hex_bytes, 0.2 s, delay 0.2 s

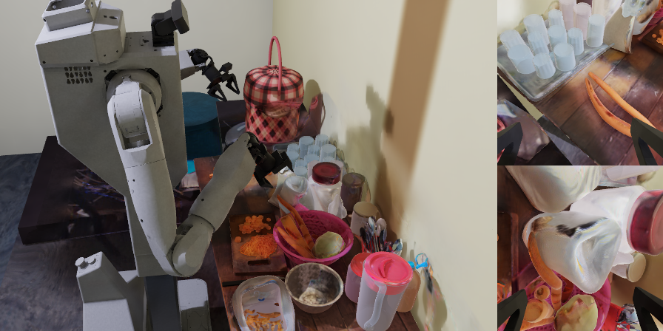R 115 1096 1526, 53 80 26, 79 -59 20, 89. L -74 1029 2030, 65 58 -49, -60 -1 -80, 89. Camera 1316, 0 56 83, 100 0 0

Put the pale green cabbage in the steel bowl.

75081D8467FE7DF8D300A80080080080080080002C
